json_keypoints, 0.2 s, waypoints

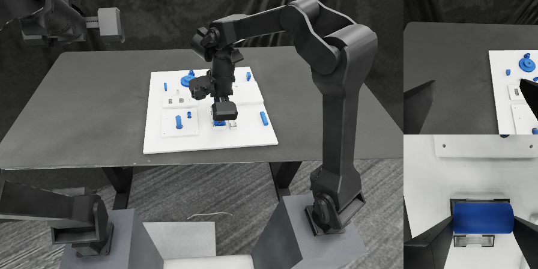R 321 -54 53, 1 3 -100, 100 0 1, 55. L 357 245 276, 75 -1 -66, -1 -100 0, 86. Camera -171 32 533, 65 -4 -76, -8 -100 -1
{"right": {"points": [320.0, -57.9, 172.6, 283.5, -53.8, 52.5, 358.0, -54.0, 53.0]}, "left": {"points": [267.1, 246.1, 355.6, 356.7, 191.9, 276.5, 357.7, 297.9, 276.1]}}

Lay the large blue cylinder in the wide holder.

{"right": {"points": [319.7, -57.2, 167.6, 286.4, -53.0, 47.5, 354.1, -53.2, 47.8]}, "left": {"points": [267.0, 246.0, 355.4, 356.7, 191.9, 276.4, 357.8, 297.9, 276.2]}}
